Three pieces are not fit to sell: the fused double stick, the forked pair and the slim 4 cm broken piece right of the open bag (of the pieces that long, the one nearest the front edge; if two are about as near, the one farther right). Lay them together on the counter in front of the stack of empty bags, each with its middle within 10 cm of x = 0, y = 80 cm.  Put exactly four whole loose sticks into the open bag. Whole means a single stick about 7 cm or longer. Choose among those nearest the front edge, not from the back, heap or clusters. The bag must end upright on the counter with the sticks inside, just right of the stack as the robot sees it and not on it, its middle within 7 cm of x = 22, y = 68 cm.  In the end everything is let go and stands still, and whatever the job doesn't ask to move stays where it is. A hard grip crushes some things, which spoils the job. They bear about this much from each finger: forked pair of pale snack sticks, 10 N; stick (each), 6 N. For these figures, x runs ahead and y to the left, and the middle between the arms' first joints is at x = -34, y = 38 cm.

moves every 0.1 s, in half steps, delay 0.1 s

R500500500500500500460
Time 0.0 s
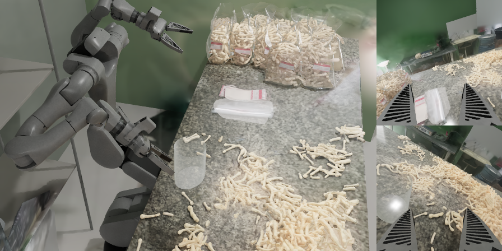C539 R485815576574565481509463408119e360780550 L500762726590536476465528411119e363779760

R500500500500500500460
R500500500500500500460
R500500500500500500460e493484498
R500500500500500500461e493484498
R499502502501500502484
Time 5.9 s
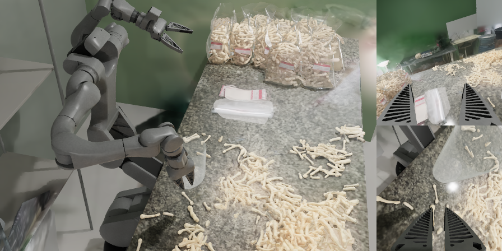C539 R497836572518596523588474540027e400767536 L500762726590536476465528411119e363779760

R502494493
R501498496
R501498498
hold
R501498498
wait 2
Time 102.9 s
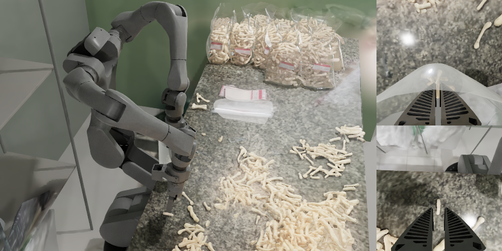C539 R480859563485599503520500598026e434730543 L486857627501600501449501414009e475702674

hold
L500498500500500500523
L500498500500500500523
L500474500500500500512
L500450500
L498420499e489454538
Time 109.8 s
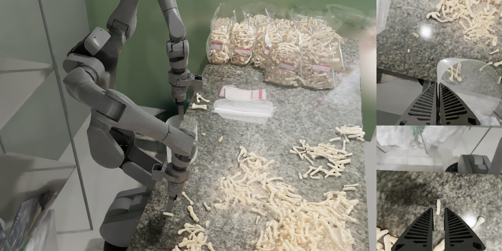C539 R480859563485599503520500598026e434730543 L495813649503600500504500400004e456673703

L700474567488410493497e577526562
L700488622492394500497e584538575
L665512667496388509497e581548580
L613532683498396515497e572552576
L562540662500416516497e554546564
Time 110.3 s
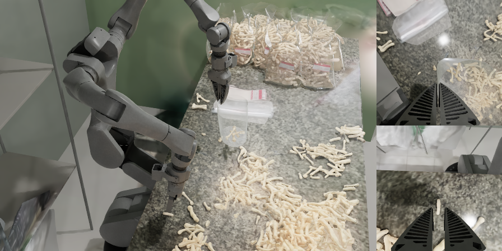C539 R480859563485599503520500598026e434730543 L539811679505600500578496437004e472680718

L525530603501448512497e534532541
L506516540500478506497e515514517
L502506506499494502497
hold
hold
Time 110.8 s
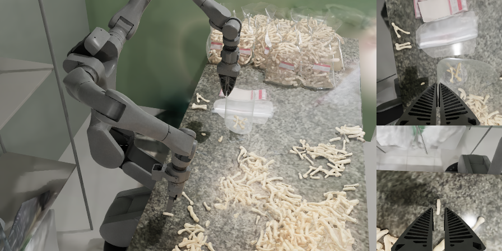C539 R480859563485599503520500598026e434730543 L544815697498600501593502464004e479686726

hold
L499528498e512510497
L499578498e531528494
L496592501e535534493
L491556505e522520496
L495516503
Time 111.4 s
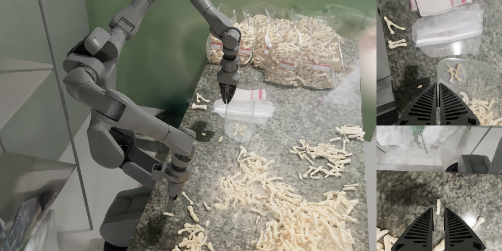C539 R480859563485599503520500598026e434730543 L545827696498600500594502465004e483690725

hold
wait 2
L502500501501500498537
L502498501501500498537
L502478499500500500525
L502460499
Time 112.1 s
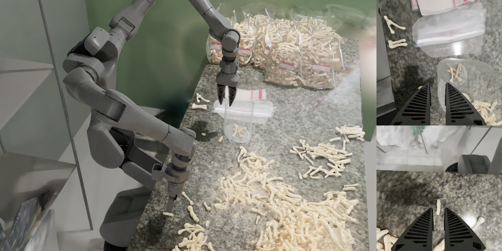C539 R480859563485599503520500598026e434730543 L544828697498600501594502465037e483690725

L499436498
L493420498e464470522
L473424501e452464531
L453438509
L467464507
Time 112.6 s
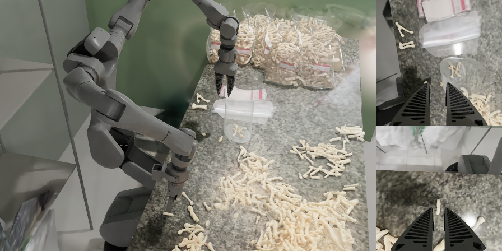C539 R480859563485599503520500598026e434730543 L540813697497600501594503465039e476685729

L489484499
hold
hold
hold
R494516502e499508498
R482546503500502500500e497522495
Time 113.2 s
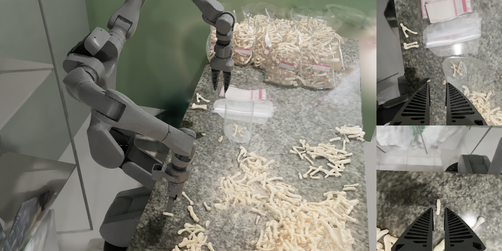C539 R480860563485599503520500598026e434730543 L537810698498600501594502465039e472682731

R478556504e496526493
R482532503e497516497
R490512501
R496504499
R498504499
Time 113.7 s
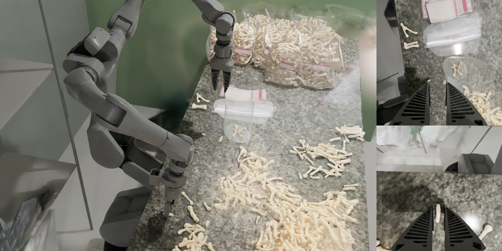C539 R477867564485599504521499598026e434733542 L537810698498600501594502465039e472682731

R498504499
R498504499
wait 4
R500500500500500500487
R500502500500500500487
R500502500500500500494
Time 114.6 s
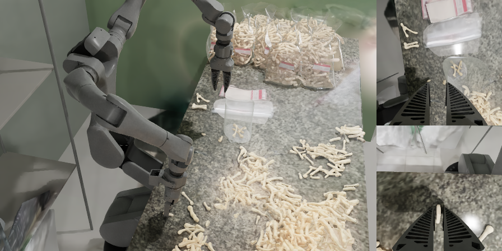C539 R477867564485599504521500598017e434733542 L537810698498600501594502465039e472682731

hold
hold
hold
R500500500500500500496
hold
hold
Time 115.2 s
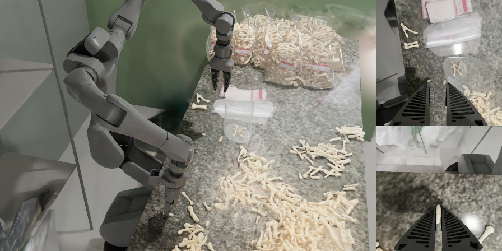C539 R477867564485599504521500598011e434733542 L537810698498600501594502465039e472682731

hold
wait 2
R500474500
R500450500
R509430533507506494500
R516424560511512489500
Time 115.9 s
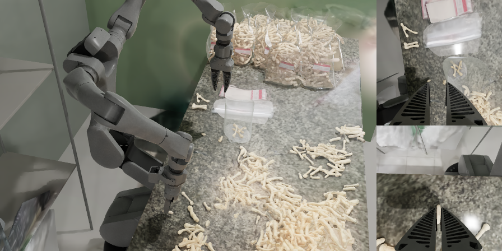C539 R476862565485599504522499598009e431731541 L537810698498600501594502465039e472682731

R525426576514516482500e435488480
R528432582513518480500e428504478
R529434592516518481500
R530432589516518481500
R527432586516518481500
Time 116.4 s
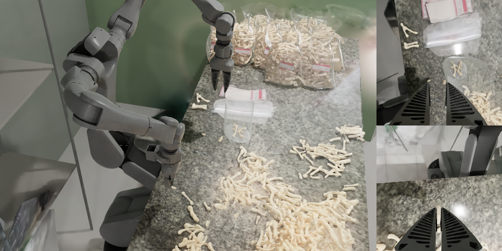C539 R480846584499599517534485593009e417728538 L537810698498600501594502465039e472682731

R525432586515518479500e437530488
R525432586515518479500e442536491
R526430590518518481500
R516456552510512489500
R507482517503504497500
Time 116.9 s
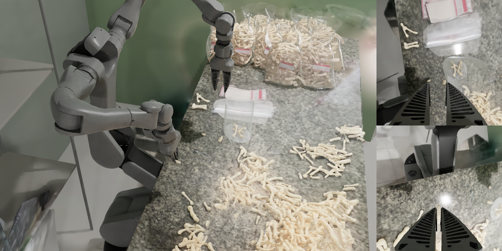C539 R486831605517595527544468584009e405733536 L537810698498600501594502465039e472682731

R501496504
hold
R501496502
R501496502
hold
hold
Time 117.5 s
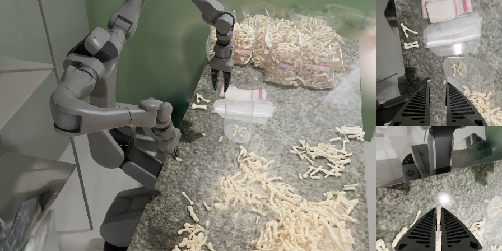C539 R486830606518594528545467583009e405733536 L537810698498600501594502465039e472682731

R504498501e502500499
R518500504502506501500e517490502
R532506510506516507500e538478504
R554512517506522509500e562472508
R568522529505526511500e587472516
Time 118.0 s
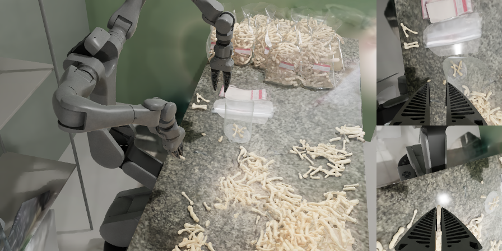C539 R492829608519594530551465578009e410730537 L537810698498600501594502465039e472682731

R576534552507528512500e606480525
R582548582512528513500e624494537
R582560615514528515500e638514552
R571572649515528517500e644538567
R546582680518528520500e640564581
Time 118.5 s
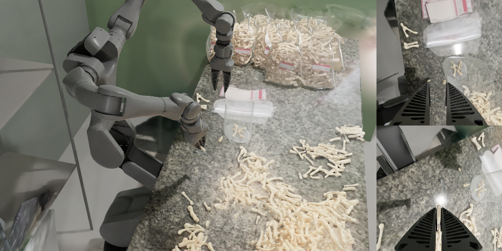C539 R515835631519591537573462557009e438729546 L537810698498600501594502465039e472682731

R515586703521526525500e626584593
R483582716522524529500e608598604
R455574719523522531500e587606607
R430562709521520534500e563606605
R417546684518516535500e543598598
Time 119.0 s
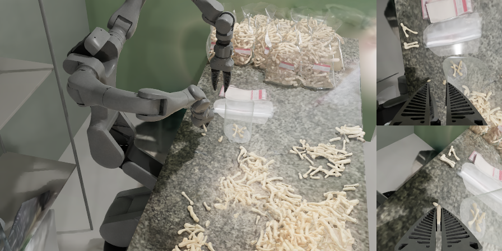C539 R518849685510584553591471530009e466748569 L537810698498600501594502465039e472682731

R414532651515512531500e525582585
R429522612511508524500e513560565
R451514565506504515500e506538540
R478508527502502506500e502516516
R493506504
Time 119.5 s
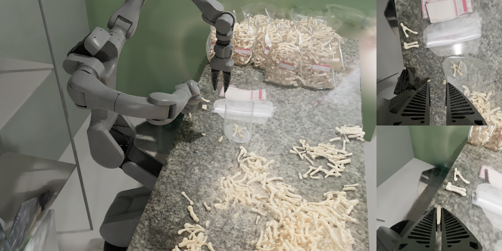C539 R502853714498579561597487519009e471764586 L537810698498600501594502465039e472682731

hold
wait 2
R515502508496506501500e505502517
R547500535492520502500e512506559
R566498561488534507500e515510604
R546498573483538515500e510512630
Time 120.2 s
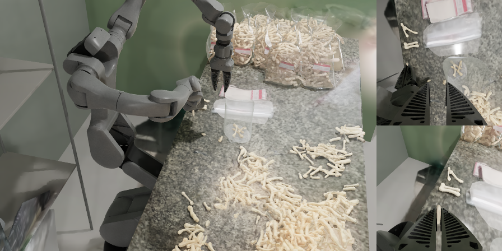C539 R509852719503581558599490509009e473765593 L537810698498600501594502465039e472682731

R508498568484530517500e499510627
R484502548489518513500e494508586
R485504521496506507500e496504538
R495504503
hold
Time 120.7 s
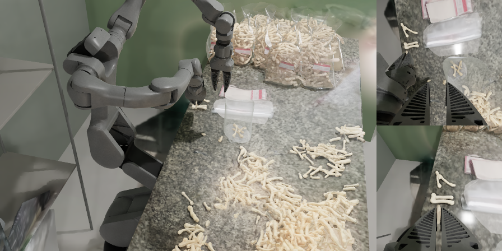C539 R512852730505586550600499490009e473767614 L537810698498600501594502465039e472682731

hold
hold
R500526500e495514505
R500574500e488538509
R498586501e484544510
R495546503e491526506
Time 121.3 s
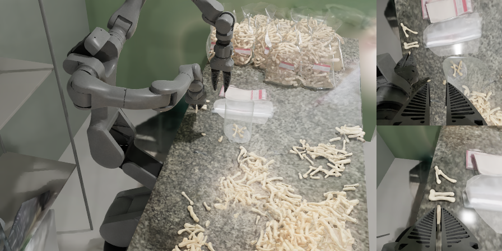C539 R513860730505587550600500490009e472770615 L537810698498600501594502465039e472682731

R497512505
hold
hold
hold
hold
hold
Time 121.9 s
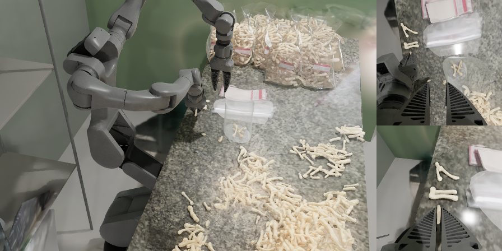C539 R512864731505586550600500490009e471773616 L537810698498600501594502465039e472682731

hold
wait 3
R500498500500500500522
R500498500500500500522
R500474500500500500513
R500450500
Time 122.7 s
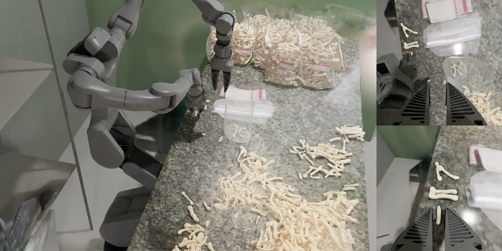C539 R512864730505586550600500491029e471772615 L537810698498600501594502465039e472682731

R494420491
R488408478
R483404467
R479406460
R488444472
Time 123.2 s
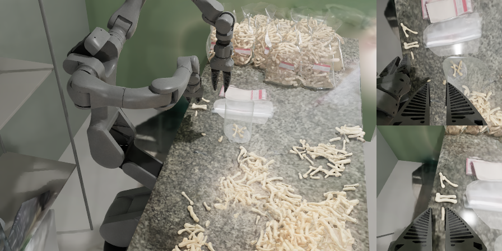C539 R508844727504586551600500491030e474764610 L537810698498600501594502465039e472682731

R501482487
R501494496
R499494498
R499494498
R498494499
R498496501
hold
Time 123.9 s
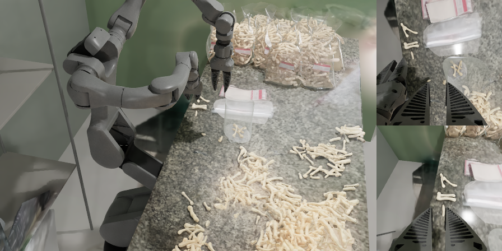C539 R507839725505586550600500491030e475761607 L537810698498600501594502465039e472682731

hold
hold
hold
hold
hold
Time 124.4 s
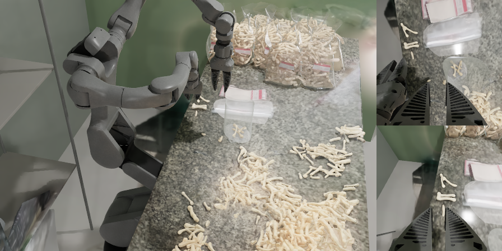C539 R507839725505586550600500491030e475761607 L537810698498600501594502465039e472682731

hold
hold
hold
hold
hold
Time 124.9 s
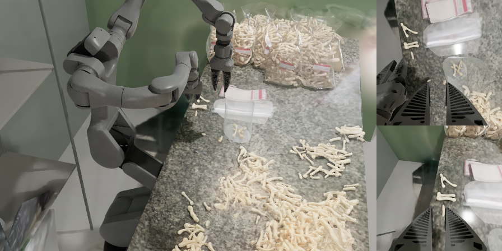C539 R507839725505586550600500491030e475761607 L537810698498600501594502465039e472682731

hold
hold
hold
hold
hold
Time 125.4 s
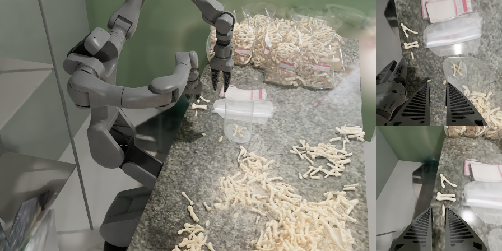C539 R507839725505586550600500491030e475761607 L537810698498600501594502465039e472682731

done
